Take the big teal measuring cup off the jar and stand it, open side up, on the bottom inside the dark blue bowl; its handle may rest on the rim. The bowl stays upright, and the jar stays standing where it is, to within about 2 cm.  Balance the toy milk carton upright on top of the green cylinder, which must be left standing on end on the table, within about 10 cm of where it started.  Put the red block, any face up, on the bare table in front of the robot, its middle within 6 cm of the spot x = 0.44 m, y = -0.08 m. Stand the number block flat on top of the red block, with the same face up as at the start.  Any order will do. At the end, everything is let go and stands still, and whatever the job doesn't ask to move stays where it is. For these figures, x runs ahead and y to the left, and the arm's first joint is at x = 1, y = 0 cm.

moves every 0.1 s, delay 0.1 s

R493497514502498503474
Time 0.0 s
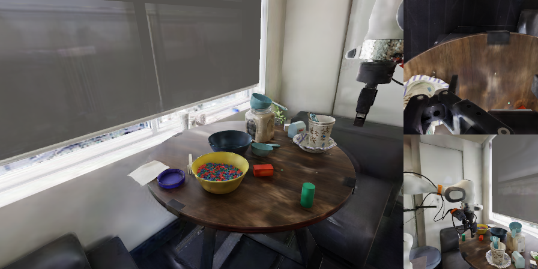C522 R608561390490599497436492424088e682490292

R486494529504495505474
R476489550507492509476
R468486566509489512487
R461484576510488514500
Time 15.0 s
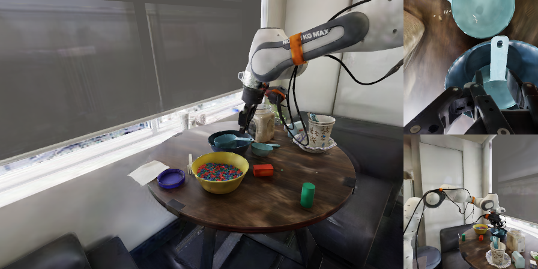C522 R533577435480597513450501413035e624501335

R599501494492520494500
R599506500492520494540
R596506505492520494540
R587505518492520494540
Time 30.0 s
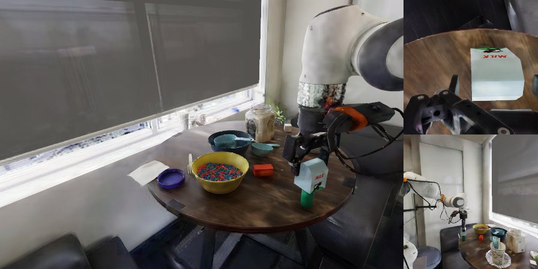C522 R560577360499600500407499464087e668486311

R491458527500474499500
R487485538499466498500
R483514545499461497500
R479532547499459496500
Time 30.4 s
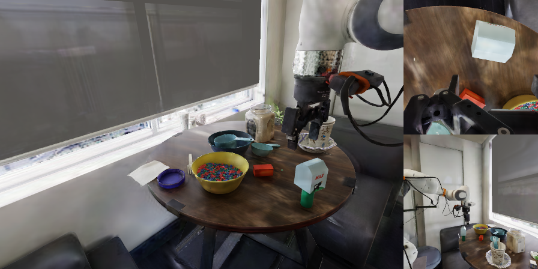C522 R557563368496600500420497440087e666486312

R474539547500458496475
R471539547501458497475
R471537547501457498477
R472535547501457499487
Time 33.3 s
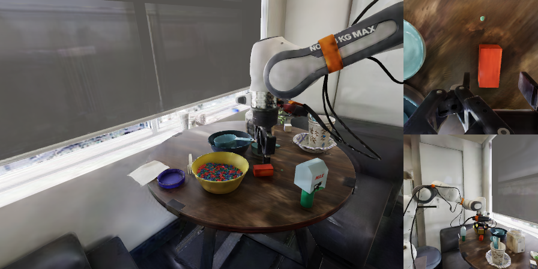C522 R543587397501600499500499400062e633493324

R499525502
R498523503501498502500
R497520502501498502500
R497518502501499503500
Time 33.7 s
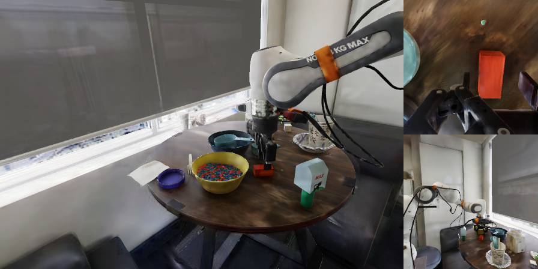C522 R544593397503600499501499400062e632494324

R497517502501499503500
R497517501
R497517501
R496514501
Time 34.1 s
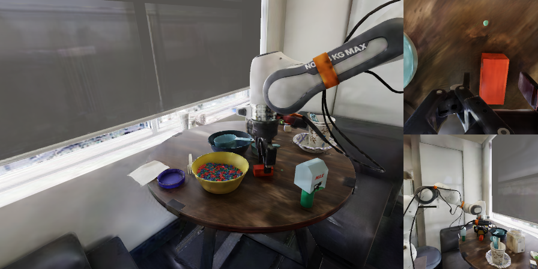C522 R544596397502600500501500400062e631494324

R496511501
R496509501500499503460
R496508500500499503460
R496507500500499503460
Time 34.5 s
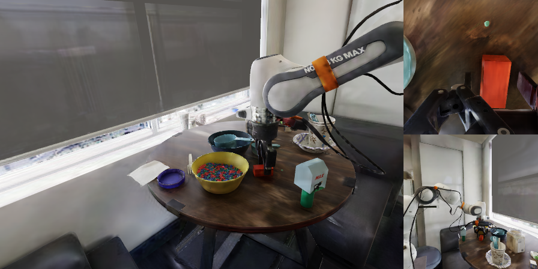C522 R544597398502600500502500400054e631494324

R497507499499500502460
R497505499499500502461
R498503499499500501469
R498503499499500501470
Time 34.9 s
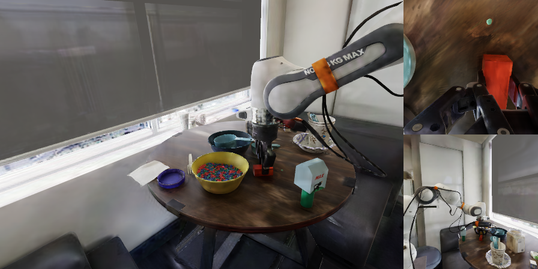C522 R543598398501600501502501400030e631494324

R499503499499500500470
R499503499
R499503499
R499503499
R499503499
R499503499
R499503499
R499503499
R499503499
R499503499
R499503499
R499503499
R499503499
R501487499
R503472499
R526464498500503500490
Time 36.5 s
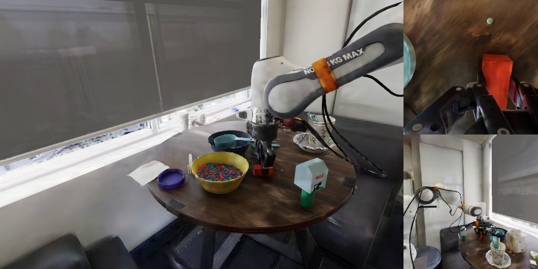C522 R543598398500600500502500400030e631494324

R549458497500505500490
R575465497500507499490
R593476495500508498490
R601488492500509498490
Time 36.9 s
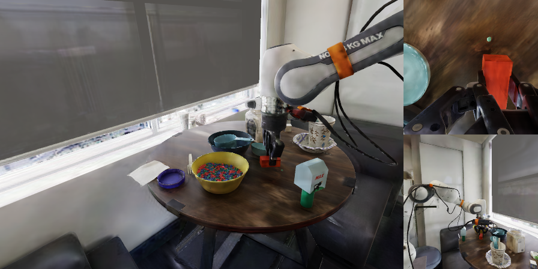C522 R553591400499600500499500400030e640491323

R601496488500509499490
R597501487500509499490
R593503488501509500490
R580503490502508501490
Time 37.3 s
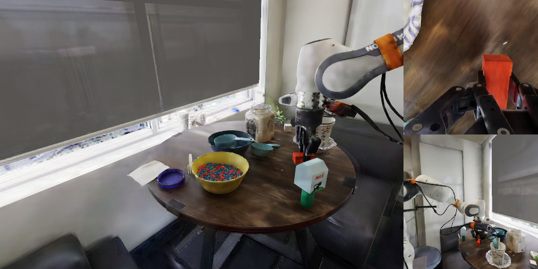C522 R580591399501600498491498400030e658487318

R568502492503507501490
R544505493503505501490
R525508494503503501490
R511509497503502500490
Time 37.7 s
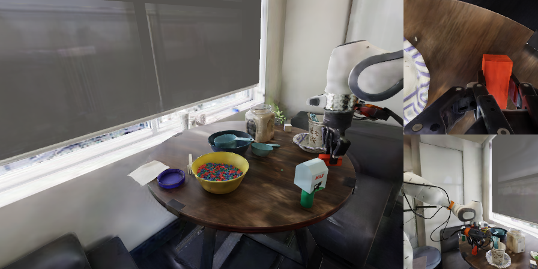C522 R599594398500600498486498401030e671487313

R506510499503502499490
R505507502503502498490
R505505504503502498490
R505503505502502498490
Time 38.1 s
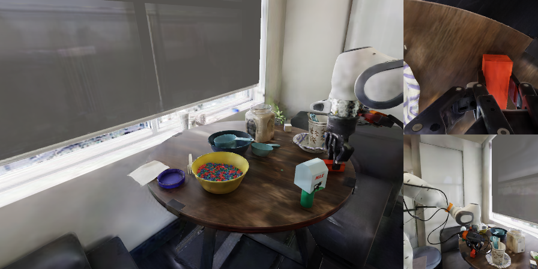C522 R600597396499600498486498401030e673487312

R505502506502502498490
R505501506502502498490
R505502506502502498490
R505502506502502498490
R505502506502502498490
R505502506502502498490
R506503506502502498490
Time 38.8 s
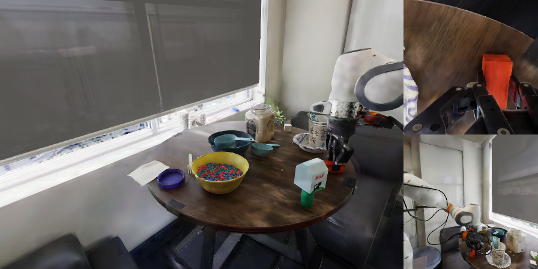C522 R600598396498600498486498401030e673487312

R505502505502502498490
R504502503
R502502501
R502502500
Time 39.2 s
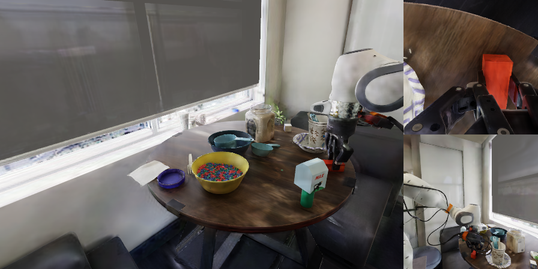C522 R600598397499600500485500401030e673487313

R502502500
R502502500
R502501500500500499526
R502501499500500499526
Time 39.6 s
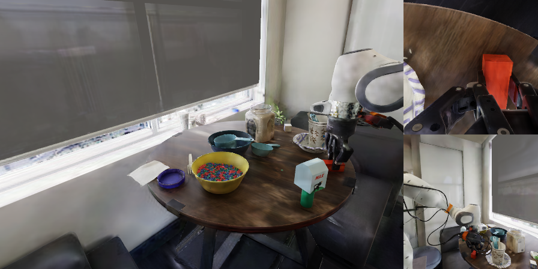C522 R600598397500600500484500401030e673487313

R502501499500500499526
R500500500500500500519
R498496500500500501509
R497495500
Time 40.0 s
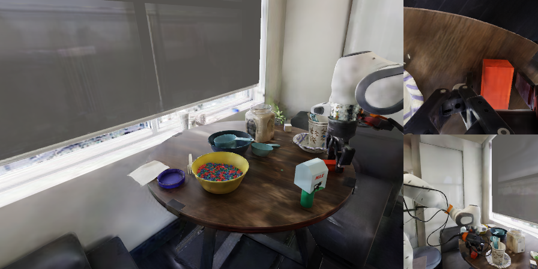C522 R602600397501600500484500401056e673487313

R498478500
R498461500
R499435500
R501416498500500502500
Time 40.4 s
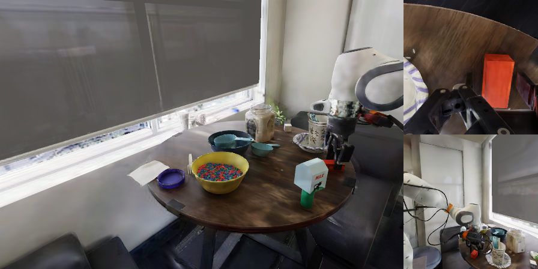C522 R601596398500600501484501401056e674487312

R504406505
R508405512500500503500
R517428535499500503500
R523451555499500503500
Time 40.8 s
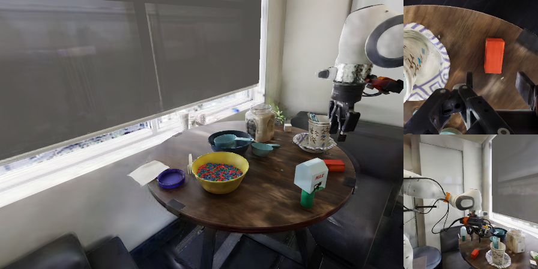C522 R601571402497600503483502401056e680488309

R528475573498499502506
R528489582497499502506
R520496588496498501505
R512497592497498501500
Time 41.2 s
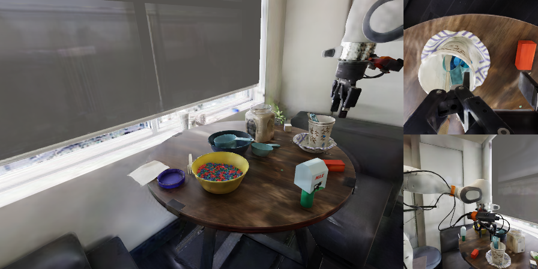C522 R611561421492600504481503402062e675488314

R500498595498498501500
R492499597498497501500
R478502597498497500500
R468505597498496500500
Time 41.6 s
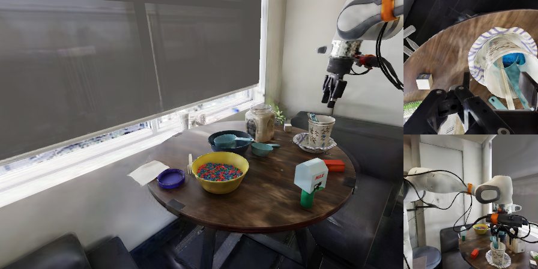C522 R614560446487599504478501402062e656490328

R460515595499496500500
R455525592498495500500
R460549575498495501500
R467567560498494502500
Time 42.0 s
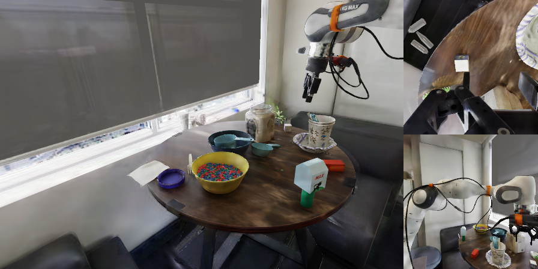C522 R606562472486599506477503403062e637503349

R477573539498495503500
R484568525498495504500
R489543514499496505500
R492521507499496506500
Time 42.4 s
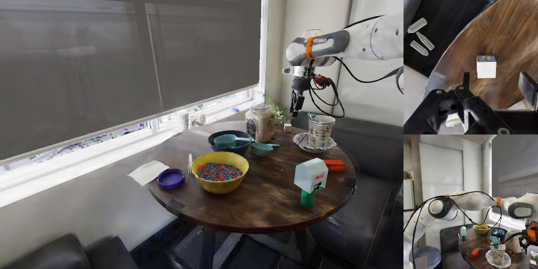C522 R600583483488599504478502402062e630517362

R493506503499497506500
R493500501499497506500
R493500501499497506500
R493502500499497506500
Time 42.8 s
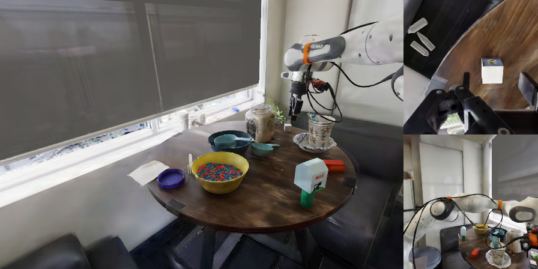C522 R600585485488599505479502402062e630518363

R495503499498497505500
R497502499499498503500
R498501499
R498500499
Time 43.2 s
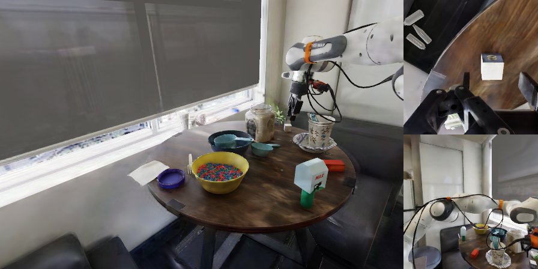C522 R599586485483599504481501402062e631519364

R498500498
hold
hold
hold
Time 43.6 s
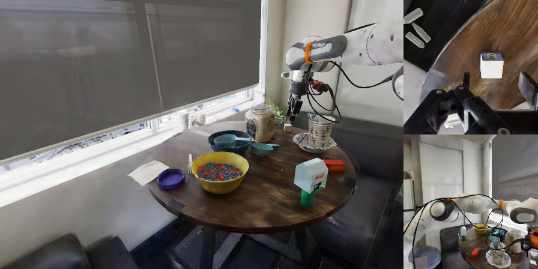C522 R598586485483598504482500402062e631519364

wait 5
R499510499
R498518500
R497525500
R497525502
R496523504
R496520505
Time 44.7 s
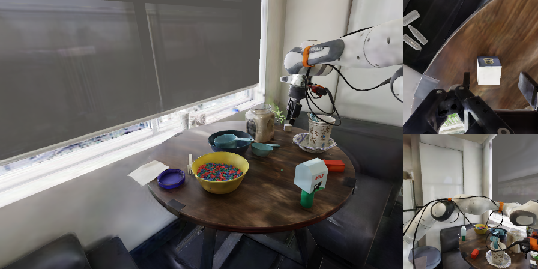C522 R598591484484599502482499402062e630520364

R496517505
R496515505
R497514505
R497514505
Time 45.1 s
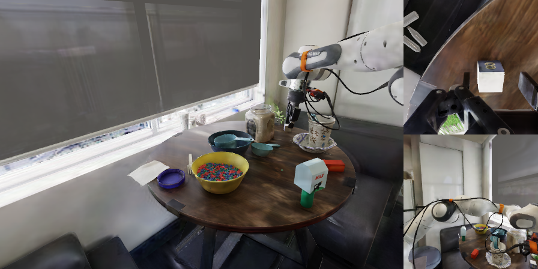C522 R597595484484599501481499402062e629520365

R496514505
R497512505
R497509505
R497507505502500502460
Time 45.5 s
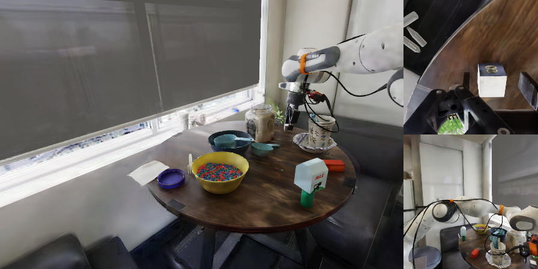C522 R597597484485599501481499402062e629521365

R497505505502500502460
R498505505502500502460
R498505505502500501460
R499504504502500501461
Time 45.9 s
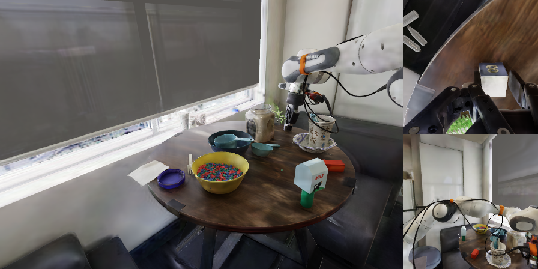C522 R596598484484599502481499402035e629521365

R499504503501500501470
R499504502501500501470
R500504501500500501470
R500504500
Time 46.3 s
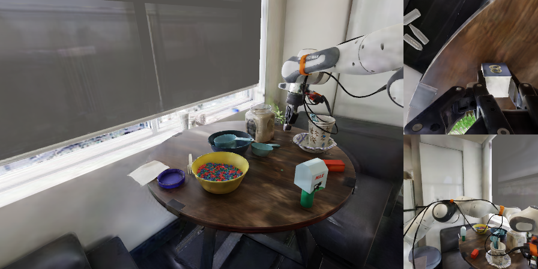C522 R596598485483599503481500402030e629521365

R500504500
R500504500
R500504500
R500504500
R500504500
R500504500
R500504500
R500504500
R500504500
R500504500
R500504500
R502487497
R504469494
R494452475
R485438455
R476431435
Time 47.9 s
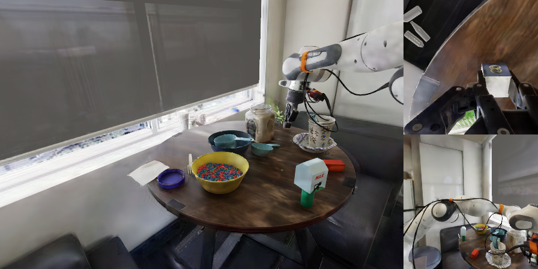C522 R595593484482598505482501402030e629518362

R472431421498500498490
R472435415497501498490
R475439414497501498490
R481445413497502498490
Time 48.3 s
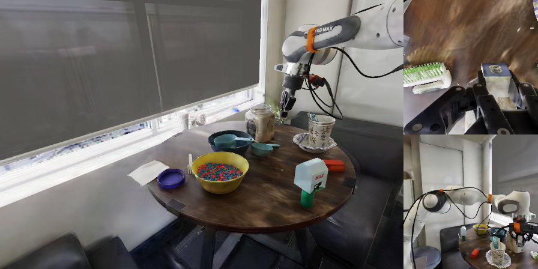C522 R584576470481598506484503401030e630507351

R487448412497502498490
R500459407497502498490
R510468402497502498490
R529487402497502499490
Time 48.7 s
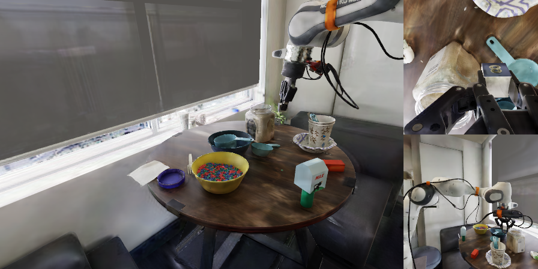C522 R574560445482598505484502401030e640494334

R542502404
R553519411
R559529415
R556543424
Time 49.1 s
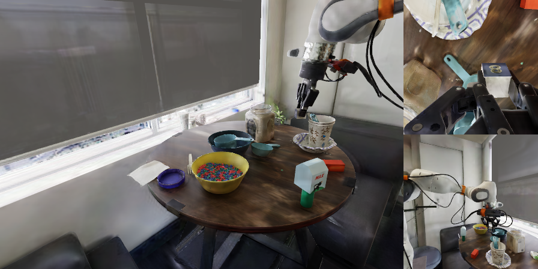C522 R582561420484599501485499401030e660487320

R552552432502502501490
R542553449503502501490
R533551463503503501490
R522531480503503501490
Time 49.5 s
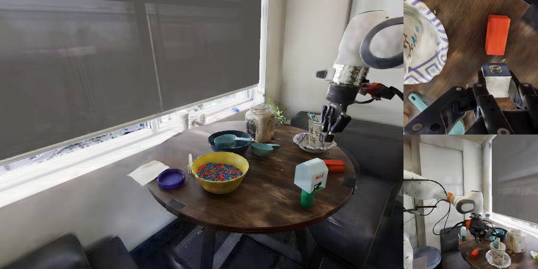C522 R595578401483599500486498401030e679488310

R515513492503503500490
R510498501503504500490
R508491506503504499490
R508490508503504499490
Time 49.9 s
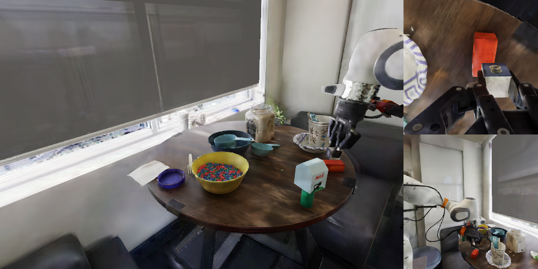C522 R597586396482598500486497401030e684489307

R508490508503504499490
R507491507502503499490
R505493505
R503496502
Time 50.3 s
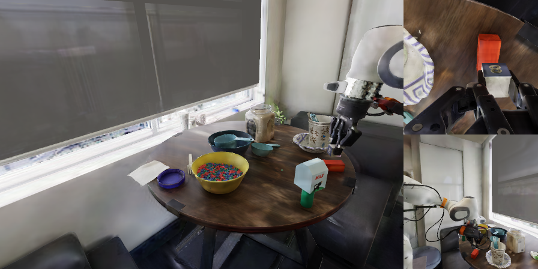C522 R599584397482598503484500401030e685489306

hold
hold
hold
hold
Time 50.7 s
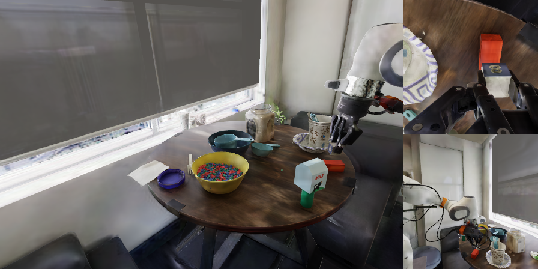C522 R599583398482598504483501402030e686490305

hold
hold
hold
R499501501
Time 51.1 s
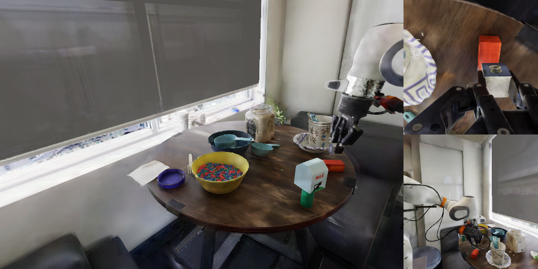C522 R600583397482598503483500401030e686490305

R499501501
R499501501
R499501501
hold
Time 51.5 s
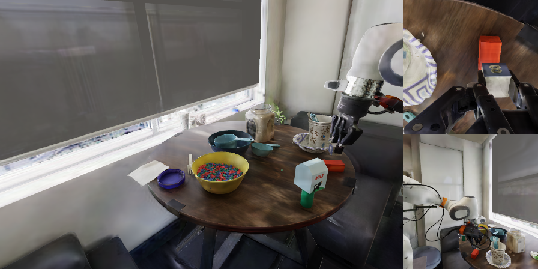C522 R600583397483598503483500402030e686489305

hold
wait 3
R499505500500502500490
R500511500500504501490
R500511500500504501490
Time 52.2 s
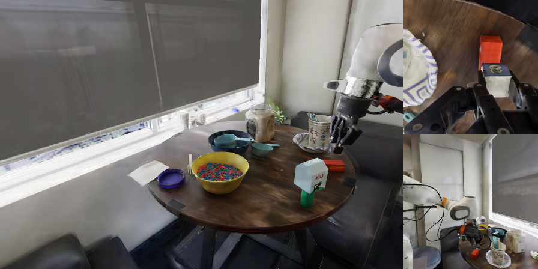C522 R600583398483599503483500402030e685489306

R500514500500504501490
R500515500501503501490
R500516500501503502490
R500515501501503502490
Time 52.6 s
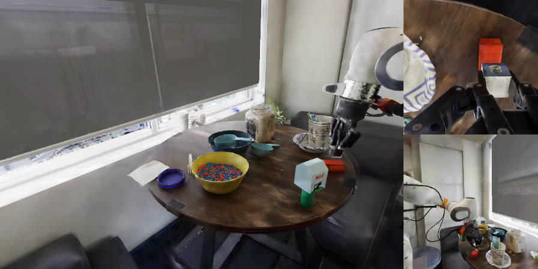C522 R600586397485599502481499402030e684489307

R501514501501503502490
R501514501501503502490
R501514501501502503490
R501512501501502503490
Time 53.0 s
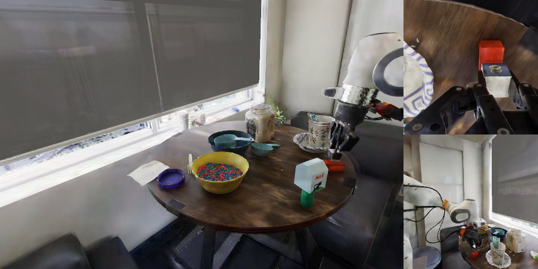C522 R599588397485599503481500402030e683489307

R501509501501502503490
R501507501501502503490
R501505501501502503490
R501505501501502503490
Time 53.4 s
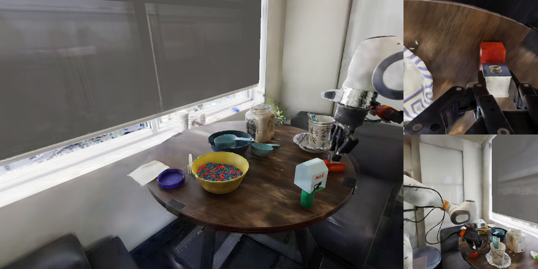C522 R599590397485599503480500402030e682488308

R501505500501502502490
R501504499
R501502499
R501501499
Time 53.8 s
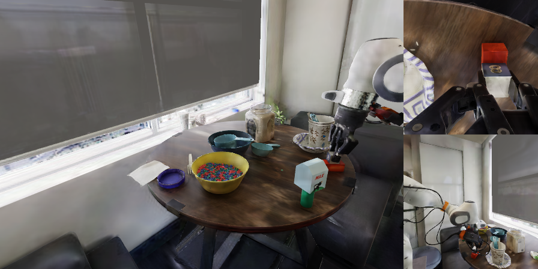C522 R600591398484599504479500402030e682488308

R501501498
R501501498
R501501497
R501501497
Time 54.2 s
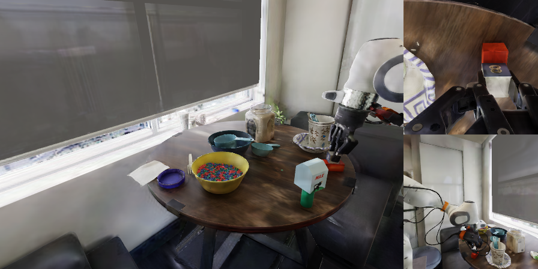C522 R600591398483598504479501402030e682489307

R501501497
R501501498
R500501498
R500501498
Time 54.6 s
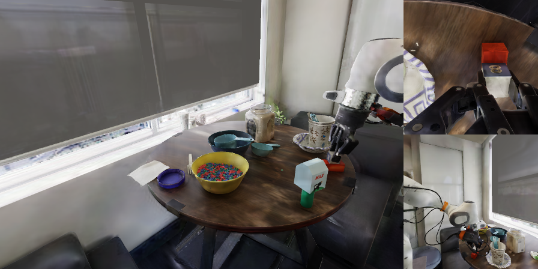C522 R600591398483598504478501402030e683489307

R500501499
R500501499499499500526
R500501499499499500526
R500501499499499500526
R500499500500500500519
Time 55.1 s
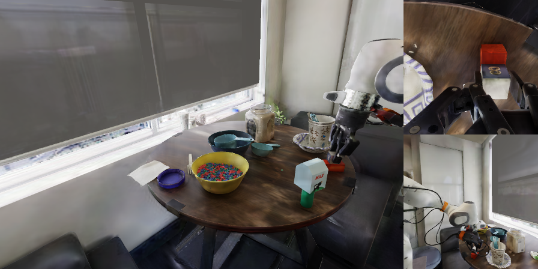C522 R600592397483599504479500402042e683489307

R498495503500500501509
R498494504
R499483504
R500473504
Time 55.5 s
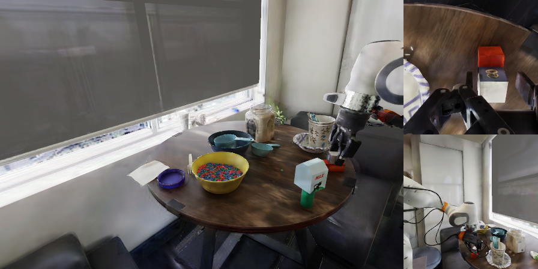C522 R600593397483599503478499402056e683489307

R503457500
R506445495
R508440490500499500532
R510440487501500499532
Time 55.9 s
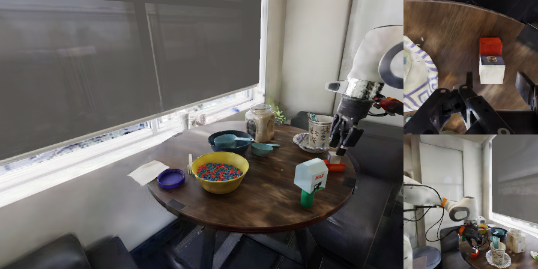C522 R600584398482598503479499402056e685489305

R508458489501501499530
R506476492501501499520
R504491496500501498510
R503499499500501497500
